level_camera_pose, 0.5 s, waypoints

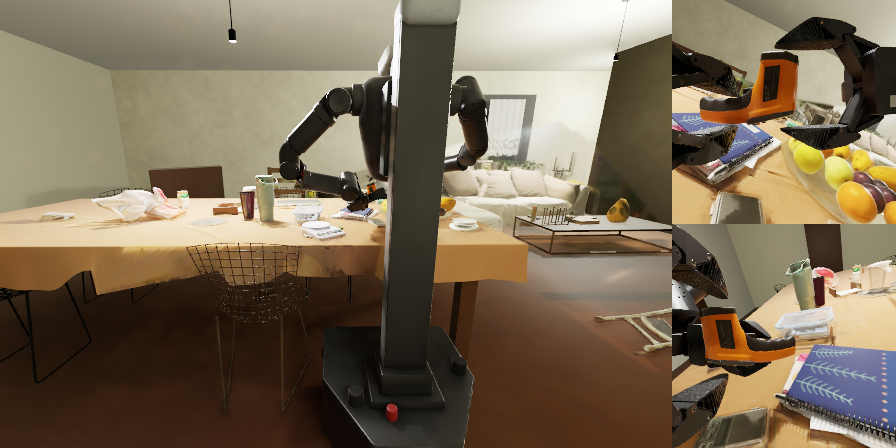R 178 189 1457, -87 44 -21, 47 88 -12, 92. L 139 239 1480, 20 10 97, 37 91 -17, 37. Camera 355, 0 24 97, 100 0 0
R545547614413544479547588488092 L535560620520510597537591483037

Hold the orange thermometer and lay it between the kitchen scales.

R543547614412543479546588488052 L535560620520510597537591483000
